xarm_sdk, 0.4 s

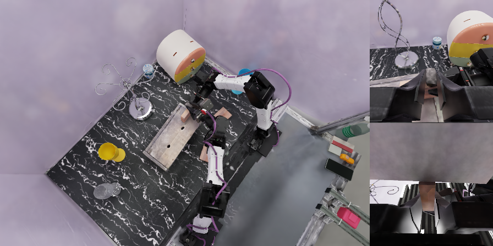R 379 -122 188, -2 100 -8, -100 -2 0, 21. L 382 -117 238, 99 -11 2, -11 -99 2, 22. Camera 207 161 1056, 16 -23 -96, -79 -62 1
right.set_servo_cartesian([379.0, -122.2, 188.0, 180.0, 85.5, -88.7])
right.set_gripper_position(193)
left.set_servo_cartesian([382.2, -116.8, 238.3, 37.9, -88.4, 136.1])
left.set_gripper_position(208)

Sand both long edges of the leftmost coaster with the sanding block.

right.set_servo_cartesian([379.1, -122.2, 188.0, 180.3, 85.5, -88.4])
right.set_gripper_position(0)
left.set_servo_cartesian([386.3, -102.7, 225.1, -110.1, -86.8, -73.4])
left.set_gripper_position(0)
